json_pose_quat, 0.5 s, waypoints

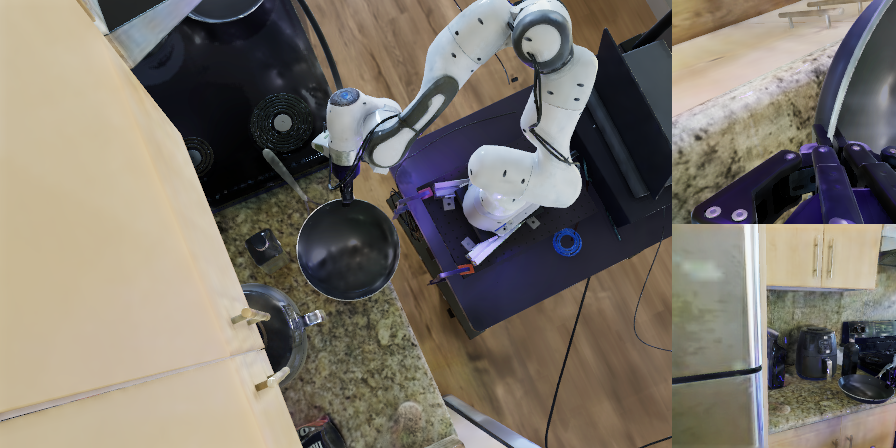R 365 -175 -12, 21 48 -86, 29 80 52, 5. Camera 540 116 1469, -8 -17 -98, -90 44 0
{"arm": {"position": [0.365, -0.175, -0.012], "rotation": [0.061, 0.171, 0.948, 0.262], "gripper": 0.005}}

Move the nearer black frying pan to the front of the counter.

{"arm": {"position": [0.363, -0.163, -0.020], "rotation": [0.043, 0.153, 0.949, 0.273], "gripper": 0.000}}
